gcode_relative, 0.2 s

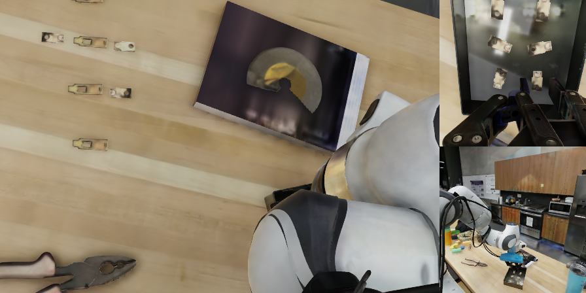R 412 -92 23, 1 -5 -100, -21 98 -6, 29. Camera 297 206 695, 27 -27 -92, -7 -96 26

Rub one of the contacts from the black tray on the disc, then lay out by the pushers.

G91 G1 X-0.4 Y-0.3 Z-6.3 A0.0 B0.0 C0.0 S29.9
